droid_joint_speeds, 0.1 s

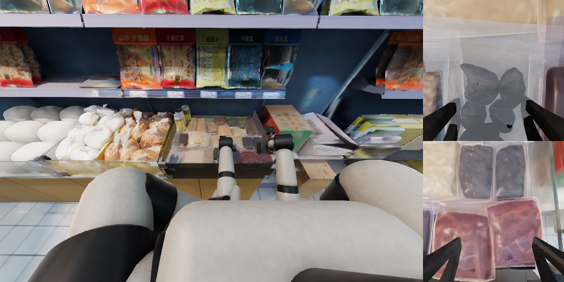R joints 13 4 3 -135 -25 85 -28, 511 -242 122, 58 -1 -82, -1 -100 0, 75. L joints 18 -35 -14 -94 -33 71 6, 527 -9 22, 38 -1 -92, -2 -100 0, 61. Torso joints 705. Base. Camera 65 61 644, 70 0 -72, 0 -100 0

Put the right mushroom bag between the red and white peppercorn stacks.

[0.00, 0.00, 0.00, 0.00, 0.00, 0.00, 0.00, 0.17, 0.01, 0.01, 0.01, 0.02, 0.00, -0.04, 0.00, 0.35, 0.000, 0.000, 0.000, 0.00]
